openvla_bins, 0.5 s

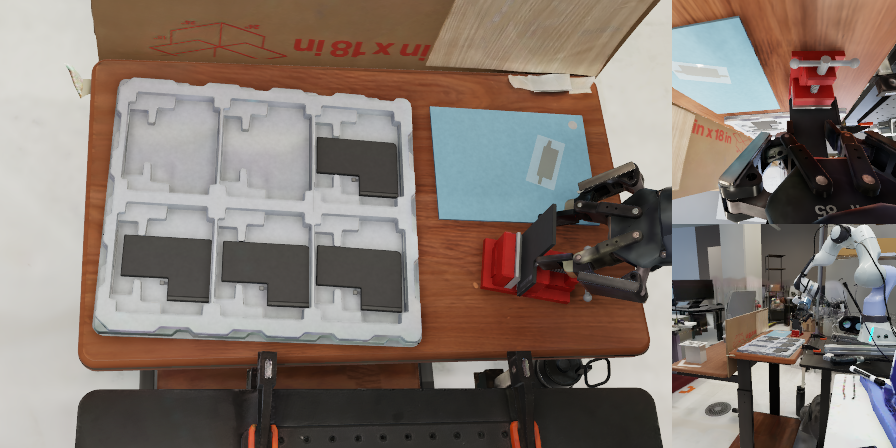R 218 17 888, -84 13 52, -12 90 -42, 43. Camera 851, 16 -39 -91

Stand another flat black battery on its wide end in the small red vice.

128 128 127 127 133 126 231
